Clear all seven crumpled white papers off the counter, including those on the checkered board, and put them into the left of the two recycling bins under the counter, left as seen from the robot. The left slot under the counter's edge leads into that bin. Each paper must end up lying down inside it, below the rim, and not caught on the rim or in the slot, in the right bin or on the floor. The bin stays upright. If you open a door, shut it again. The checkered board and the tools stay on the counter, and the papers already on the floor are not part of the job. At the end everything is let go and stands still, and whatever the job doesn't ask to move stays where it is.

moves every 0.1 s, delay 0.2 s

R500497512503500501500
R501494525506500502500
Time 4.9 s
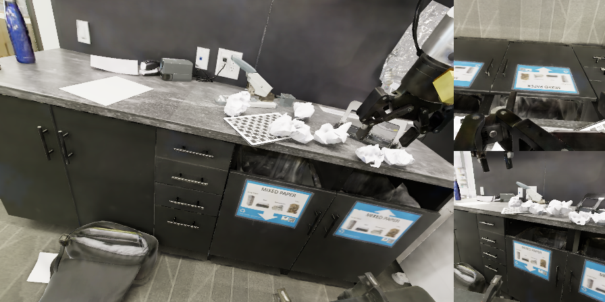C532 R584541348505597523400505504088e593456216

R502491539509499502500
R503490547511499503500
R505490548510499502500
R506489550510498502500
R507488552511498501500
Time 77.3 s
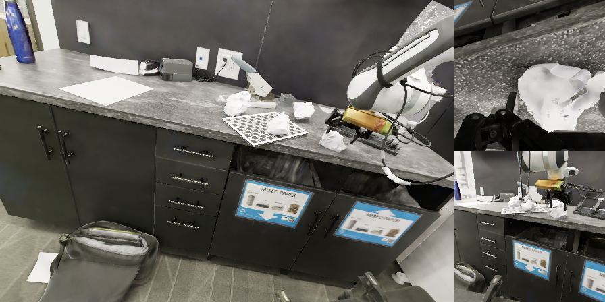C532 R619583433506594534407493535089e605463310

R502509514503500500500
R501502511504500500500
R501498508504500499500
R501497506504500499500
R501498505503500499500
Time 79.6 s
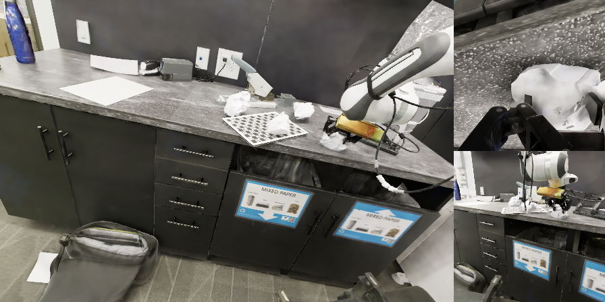C532 R620586438507592538407492535059e605467314

R498456495
R496473494497500502490
R495487494497499502490
R495492495497499502490
R496492495498499502490
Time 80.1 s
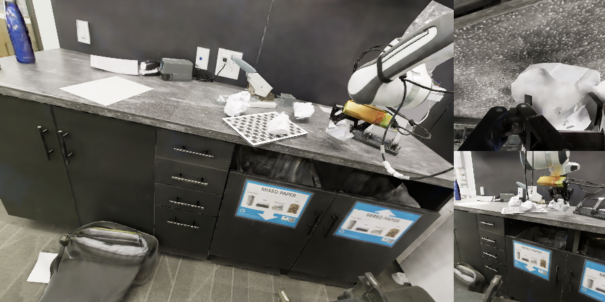C532 R621574438508592539407493536059e604463310

R497491497
R498491498
R499494498
R500497499
hold
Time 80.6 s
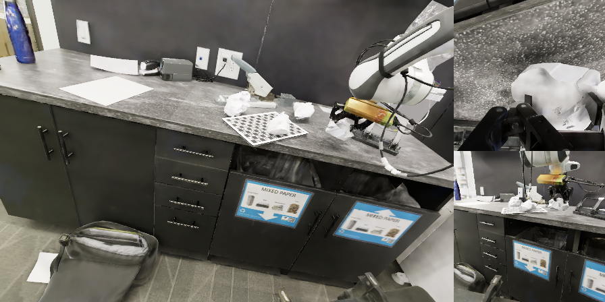C532 R620572437507593537407492536058e604462309

hold
R500502500
R500502500
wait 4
R496503489504501501490
R491506477508502501490
R487508464511503502490
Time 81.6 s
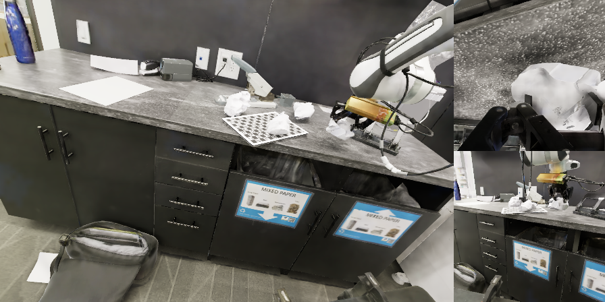C532 R619572437506593537407492536058e604461308

R484508454513503502490
R484506449513504503490
R484505447513504503490
R483504446512504503490
R483504447512503503490
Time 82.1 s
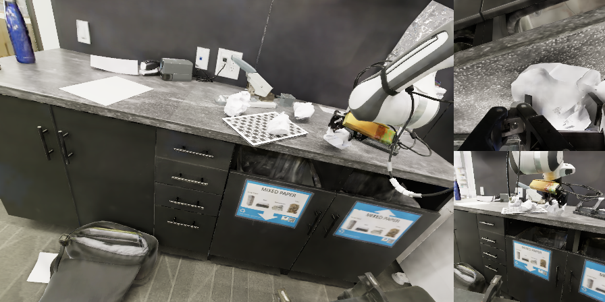C532 R615578424505587550407485535058e603458303

R486501460509503502490
R487504462508502502490
R486506464507500501490
R484510462508499501490
R484517462506497500490
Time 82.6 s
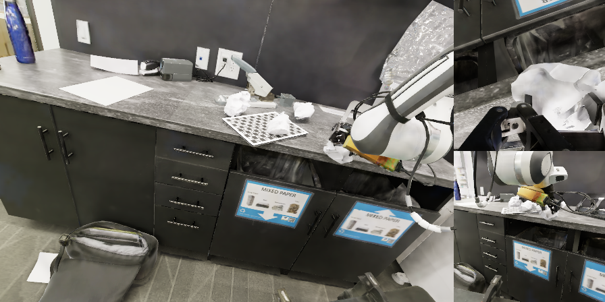C532 R610582409504581558408480534058e601455299

R484524464505496499490
R485525472504495498490
R486532481503494497490
R487538489502493496490
R488542494502493495490
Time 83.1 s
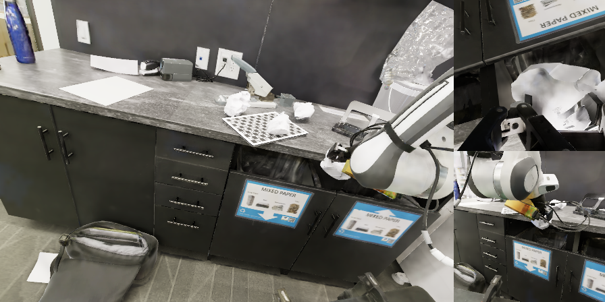C532 R605591395502579561407479529058e602457302

R489545505503492494490
R490547515505492494490
R491548524506492493490
R495536524505494495490
R496532532507495494490
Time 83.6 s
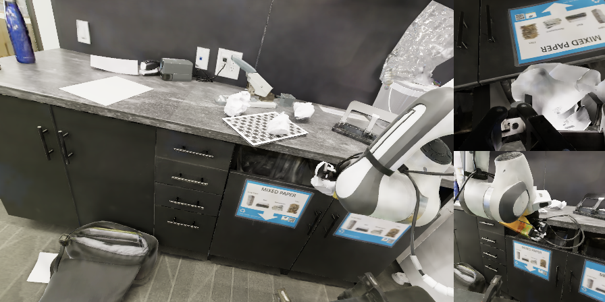C532 R601606393501579562403485520058e602467314

R497528541510495494490
R497526546511495493490
R496524552513495493490
R497521555515496493490
R497517555515497494490
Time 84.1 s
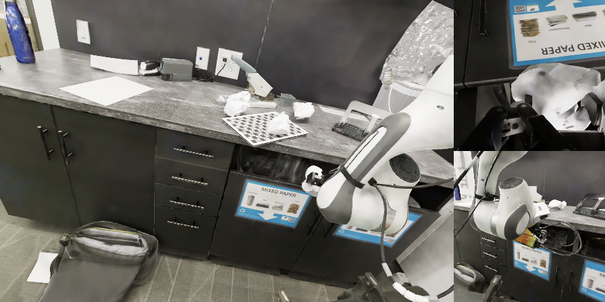C532 R600616403502574567401490513058e602481326

R498514556516498494490
R498511558517498494490
R498508552516498495490
R498509553516498495490
R498510554516499495490
